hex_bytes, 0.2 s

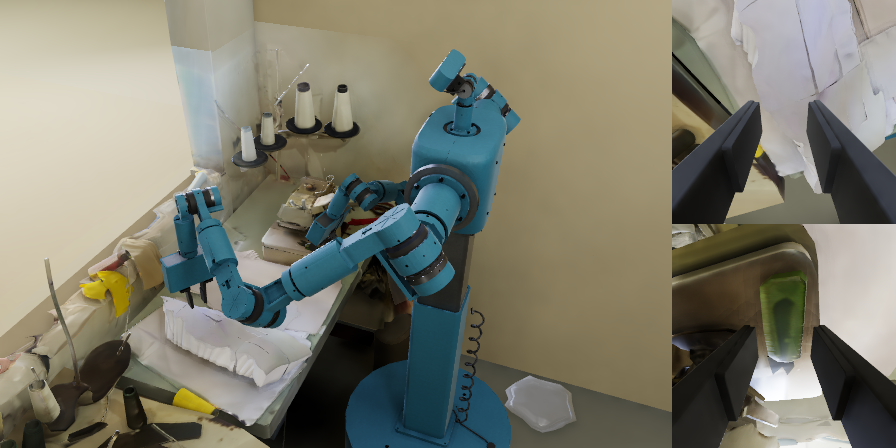R -62 1216 1663, -35 91 24, -56 0 -83, 35. L -367 1134 1302, 0 100 0, 82 -1 57, 30. Camera 1332, 0 56 83, 100 0 0

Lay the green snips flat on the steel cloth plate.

7FC7F67B480080080084B80080080080080080093E
